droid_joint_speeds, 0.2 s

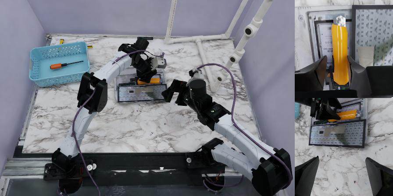R joints 26 49 31 -10 4 33, 265 -162 160, 82 33 -48, 10 -89 -45, 88. L joints -36 146 135 -53 30 47, 427 -74 53, 0 -62 -79, -100 0 1, 38. Camera -190 24 964, 48 -8 -87, -9 -100 4

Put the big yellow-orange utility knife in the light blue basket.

[0.00, 0.00, 0.00, 0.00, 0.00, 0.00, 0.00, 0.00, -0.03, -0.05, 0.03, -0.01, 0.00, 0.56]
